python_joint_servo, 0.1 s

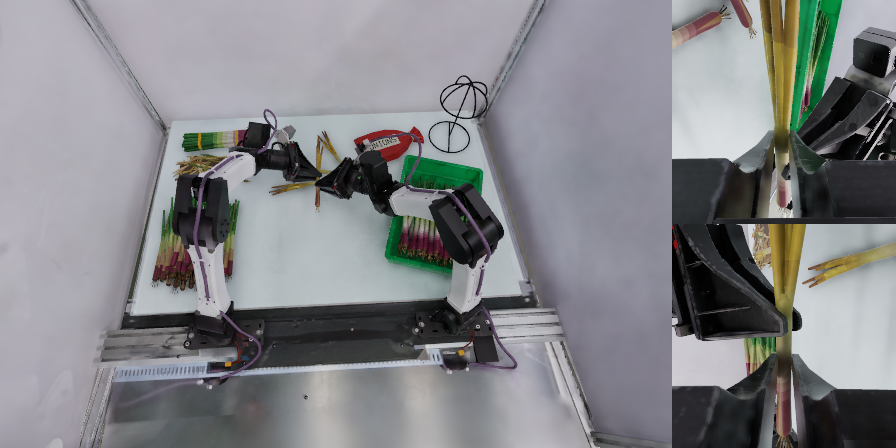R joints 31 109 61 25 -21 67, 389 37 127, 54 75 -37, -2 -43 -90, 12. L joints -13 123 88 -17 56 -40, 426 51 125, 16 -89 -43, 0 -44 90, 12. Camera -169 13 963, 45 -1 -89, -5 -100 -1
right.servo_j([0.540, 1.902, 1.058, 0.433, -0.370, 1.170])
right.gripper.move(0.012)
left.servo_j([-0.229, 2.139, 1.535, -0.288, 0.977, -0.698])
left.gripper.move(0.012)

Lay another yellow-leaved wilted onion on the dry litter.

right.servo_j([0.540, 1.902, 1.058, 0.433, -0.371, 1.170])
right.gripper.move(0.034)
left.servo_j([-0.229, 2.139, 1.537, -0.293, 0.976, -0.698])
left.gripper.move(0.011)
